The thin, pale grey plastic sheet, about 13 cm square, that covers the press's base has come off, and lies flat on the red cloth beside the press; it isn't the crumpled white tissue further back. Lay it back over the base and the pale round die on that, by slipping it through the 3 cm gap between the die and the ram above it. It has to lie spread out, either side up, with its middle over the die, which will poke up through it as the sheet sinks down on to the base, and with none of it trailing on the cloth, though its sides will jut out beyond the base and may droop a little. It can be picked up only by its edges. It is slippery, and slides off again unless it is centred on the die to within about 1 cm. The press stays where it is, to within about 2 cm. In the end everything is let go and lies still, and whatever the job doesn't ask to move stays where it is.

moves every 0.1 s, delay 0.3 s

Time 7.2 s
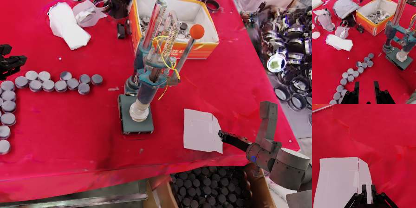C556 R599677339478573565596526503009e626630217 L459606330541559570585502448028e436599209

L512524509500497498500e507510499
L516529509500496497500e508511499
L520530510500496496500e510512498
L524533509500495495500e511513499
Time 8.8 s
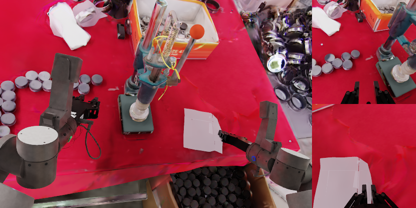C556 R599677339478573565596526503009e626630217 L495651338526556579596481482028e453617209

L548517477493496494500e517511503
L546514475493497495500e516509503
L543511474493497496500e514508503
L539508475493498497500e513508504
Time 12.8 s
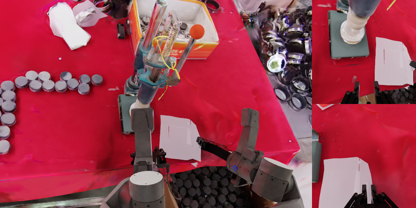C556 R579677331468571563593537505009e620632212 L539669317523573565594467503028e471628216

L511502513e508502513
L502501503
hold
hold
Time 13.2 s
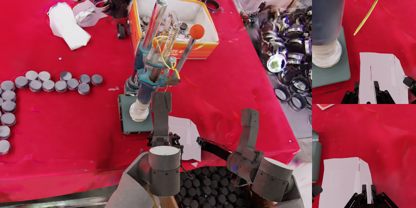C556 R579677331468571563593537505009e620632212 L550672330527572564594467497028e479632229

hold
L499503501
L499504502
L498505503500498501500
L498504503
L500503501
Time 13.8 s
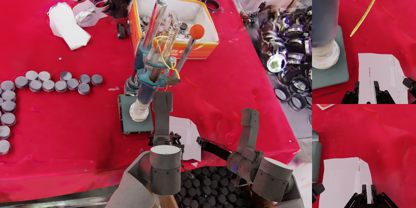C556 R579677331468571563593537505009e620632212 L550673330527572564594467497028e480632230

L500503501
L500505500
L500506500
L500505499
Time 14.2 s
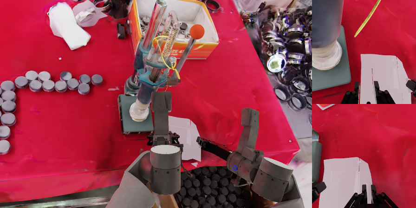C556 R579677331468571563593537505009e620632212 L550674331525572564595468499028e480632230

L499505499
L499505500
L499505499
L499505499
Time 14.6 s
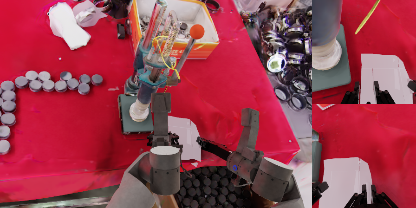C556 R579677331468571563593537505009e620632212 L550675331526572564595468499028e480632230

L499506499
L499506499
L498507498
L500500500500500500500
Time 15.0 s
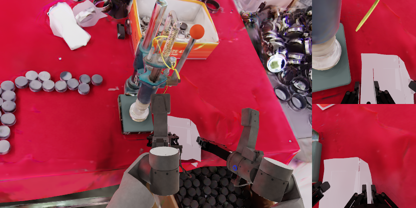C556 R579677331468571563593537505009e620632212 L550676332526572565594467499028e480632230

hold
hold
hold
L500501499500500500473
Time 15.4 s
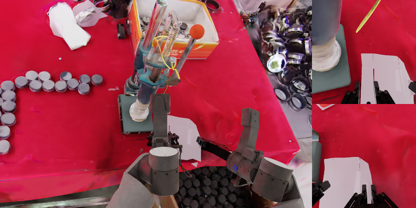C556 R579677331468571563593537505009e620632212 L550677332526571565594467499027e480632230

L500501500500500500473
L500501500500500500484
L500501500500500500492
L500500500500500500492
L500500500500500500492
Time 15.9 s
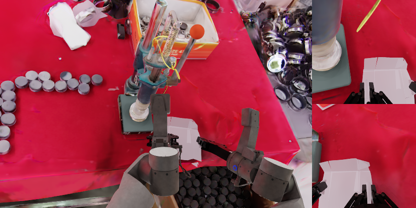C556 R579677331468571563593537505009e620632212 L550677332526571565594467499009e480632230

hold
hold
hold
hold
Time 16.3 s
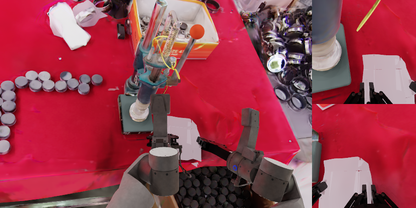C556 R579677331468571563593537505009e620632212 L550677332526571565594467499009e480632230

hold
R497489498 L495488498
R495477497500499500492 L490477496500499500492
R488474496 L482474494501497500492
R484478494500499500492 L478477492500497500492
R477481490500498501492e497500500 L475481489
R476482490500498501492e500500501 L474481490501497500492
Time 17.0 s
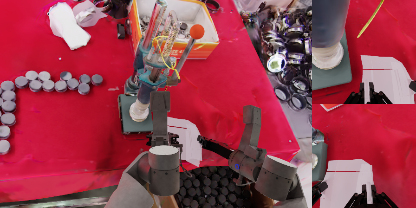C556 R577671330468571562593537506009e619632212 L548671330525572565594467499009e479632229

R478484490500497499492 L473483489501497500492
R477483492 L474483489
R474482491501498501492 L472483489500497501492
R474483489e497500504 L472483489500497501492
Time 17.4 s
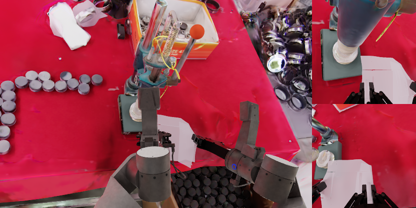C556 R569664326466571561592537508009e617632212 L539664326524571566594467502009e474630223

R476484489500498500492e500499506 L474483488500498500492
R477483491500497499492 L472482489500497500492
R485488496 L482489494
R494495499e501500503 L493496499
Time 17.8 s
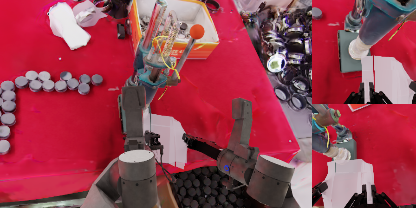C556 R559657322464571560592538511009e613632212 L530657321522572566594467504009e468628217

Re505500502
R503501501
R502501501 L498500500
R502501501 L498500500
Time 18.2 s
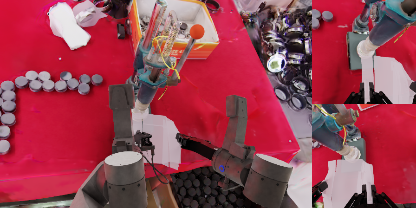C556 R554653320462571559591538513009e611632213 L524653319521572567594467506009e465626214

hold
hold
hold
hold
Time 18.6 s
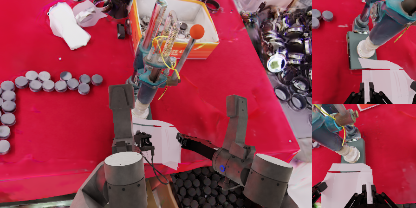C556 R554653321462571560592538513009e612632214 L524653319521572567594467507009e465626214

hold
hold
hold
hold
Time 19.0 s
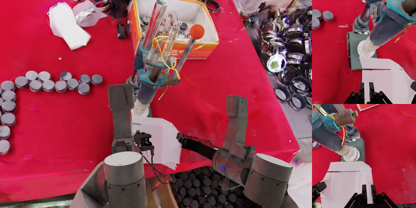C556 R554654321462571559592538513009e612632214 L524653319521572567594467507009e465626214

hold
hold
hold
hold
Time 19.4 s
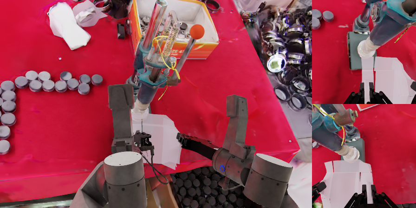C556 R554654321463571559592538513009e612632214 L524653319521572567594467507009e465626214

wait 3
R497505502 L497505503
R494509504 L494509505
R491512504 L492512505
R491511505e516497514 L492513505
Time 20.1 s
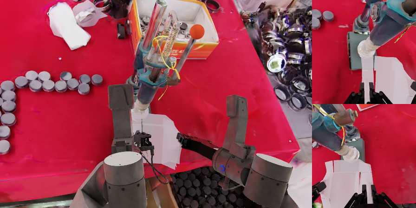C556 R554654321463571560592538512009e612632214 L524654319521572567594467507009e465626214

R491511505e518496516 L491513505
R495511506 L492512505
R493510506 L493510507
R492509508 L493510509
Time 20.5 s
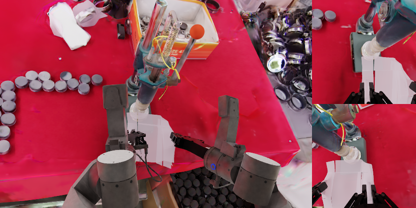C556 R551658323462571560591539512009e614632217 L521658322521571567594467506009e463625214

R493506507 L494507508
R494503509e505496514 L495505510
R494503512e505495517 L496503513
R497502511 L497502512
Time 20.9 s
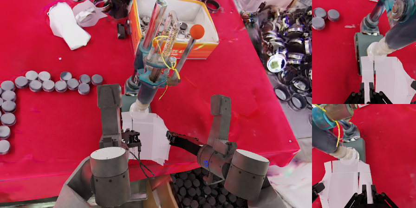C556 R549662326463571560592537512009e616630221 L518662324521572566594467507009e462624215

R496501510 L498501512
R495499512 L498501514
R495499515 L498500516
R495499516e502493518 L498499516
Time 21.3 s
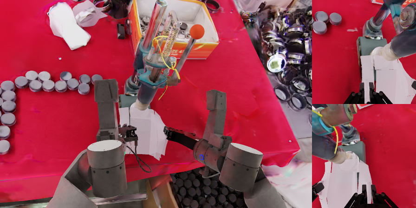C556 R548664330463571560592537512009e617629226 L517663328520572567594467507009e462625218

R496499515e503492518 L498499516
R498499515501499499492 L498499516
R497499514 L498500515
R496499511 L499500512
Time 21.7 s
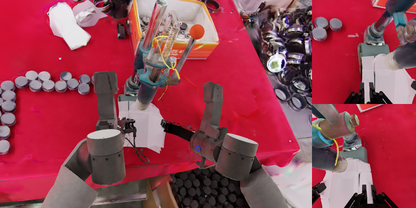C556 R546664336463571559592538512009e616627231 L516664334520572566594467507009e462626222

R496499510 L499500511501499500492
R496500509e502493513 L499500511
R496500509e504492514 L500500510
R499500509 L501501509
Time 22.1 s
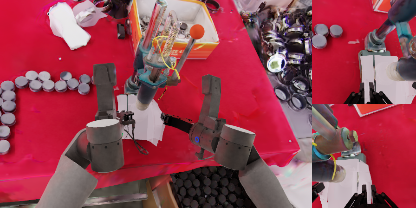C556 R546664341463571560592537513009e616625236 L515664339520572567594467507009e463626226

R499500508 L502501508
R497500506 L502501505
R497501505 L502502504
R498503504e504495508 L502504504
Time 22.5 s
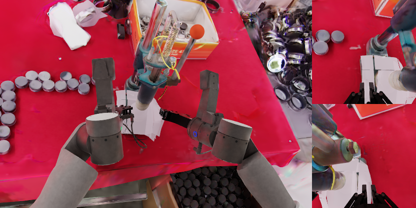C556 R545664344463571560592537513009e617623240 L514664343519571568594468507009e464626229

R498502502e506495507 L502503503
R500503501 L502503501
R500504500 L502504501
R499505500 L502506500
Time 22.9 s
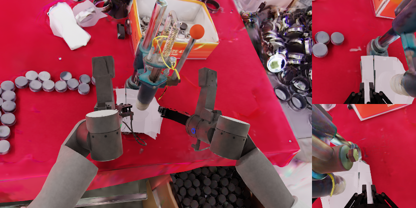C556 R545665346462571560592538513009e617621242 L514665344519571567594467507009e464626230

R499505500 L502506500
R499505500 L502506500
R498505500e505496505 L502506500
R498505500e506495506 L501506500
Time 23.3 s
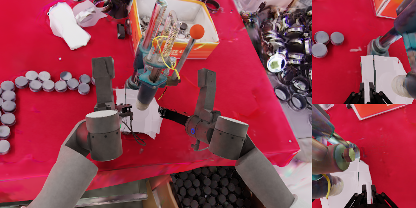C556 R545666347463571560592537513009e618621243 L514666345519571568594467507009e464626230

R500504501 L502504500
R500504500 L502505500
R499504499 L502505500
R499504499 L502505499
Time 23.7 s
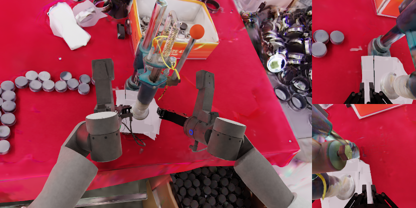C556 R545668347463571560592537513009e619620244 L514668345520571568594467507009e464626230

R499503499 L502503499
R499502499 L501502499
R499501499
R498501499
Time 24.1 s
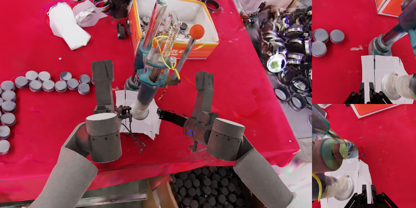C556 R545669347463571560592537513009e619619245 L514669345519571568594467507009e464626230

hold
hold
hold
hold
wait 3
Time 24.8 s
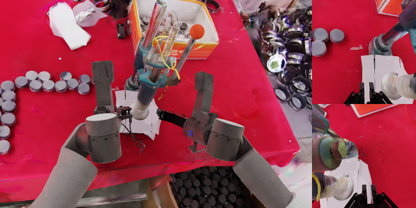C556 R545670347463571560592537513009e619619245 L514669345520571567594467507009e464626230

hold
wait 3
R500500500500499500526 L500500500500500500526
R500500500500499500526 L500500500500500500526
R502500500500500499521 L500500500500500500520
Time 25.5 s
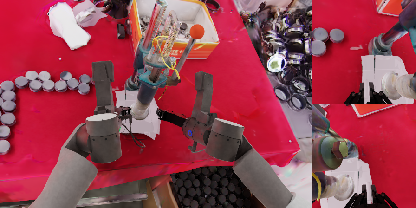C556 R545670347463571560592537513009e619619245 L514669345520571567594467507009e464626230

R502499501500500500506 L500500500500500500505
hold
hold
hold
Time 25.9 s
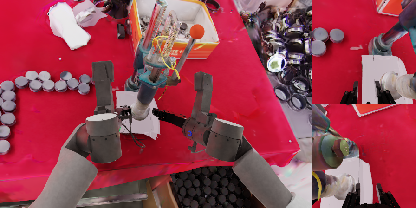C556 R544670347462571559592537513033e619619245 L514670345520571567594467507033e464626230

R502498500500500500516 L498498500500500500516
R504497500500500500516 L496497500500500500516
R503497501500500500511 L497497500500500500511
R502499501 L498498501
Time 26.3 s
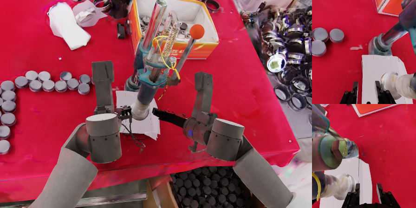C556 R545670347462571559592537514036e620619245 L514670345520571567594467507036e464626230

R503493499 L497492499
R506487497 L494486497
R504490498 L495488499
R501498499 L497495501
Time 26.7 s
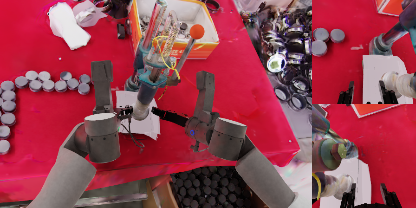C556 R546669347462571559592537514050e620619245 L513669344520571567594467507049e463626230

R500502499
hold
hold
hold
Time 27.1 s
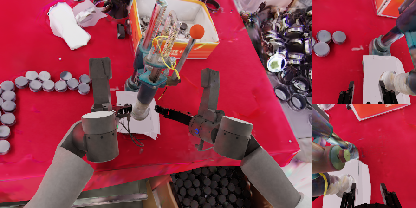C556 R547666346462571559592537514050e622619244 L512666344520571567594467507049e462626229

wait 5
R506489491 L497489490
R512479482 L495478480
R516469476 L492470472
R518465472 L491466468
R511477483 L494479480
R503492495 L498493493
hold
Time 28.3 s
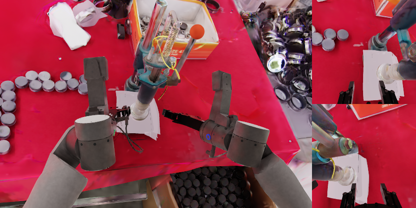C556 R552657339462572559592537514050e627621240 L510657336520572567594467507049e460625224

hold
hold
hold
hold
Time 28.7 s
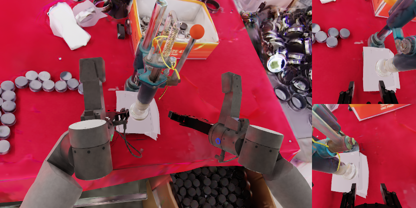C556 R553653336462571559592538514050e629622237 L509653332520571567594467507049e459624220

hold
hold
hold
hold
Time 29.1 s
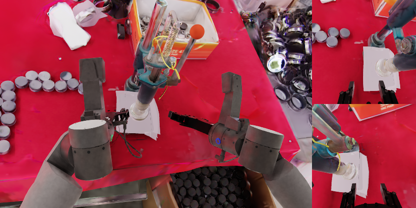C556 R553653336462571559592538514050e629622237 L509653332520571567594467507049e459624220

hold
hold
hold
hold
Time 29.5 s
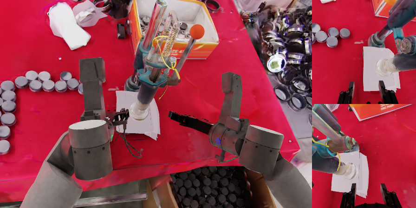C556 R553653336462571559592538514050e629622237 L509653332520571567594467507049e459624220

hold
hold
hold
hold
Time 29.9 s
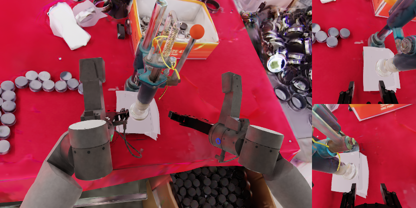C556 R553653336462571559592538514050e629622237 L509653332520571567594467507049e459624220

done
